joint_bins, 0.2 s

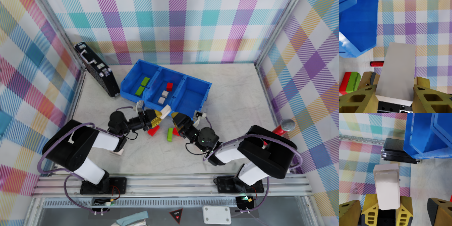R joints 51 91 16 75 6 82, 259 -16 163, 71 70 -1, 10 -11 -99, 70. L joints -25 93 19 74 46 -89, 269 49 165, 33 -94 0, -2 -1 100, 33. Camera -109 -2 852, 50 1 -87, -1 -100 -1

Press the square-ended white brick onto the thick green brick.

128 129 129 128 128 127 188 128 128 128 128 128 128 0
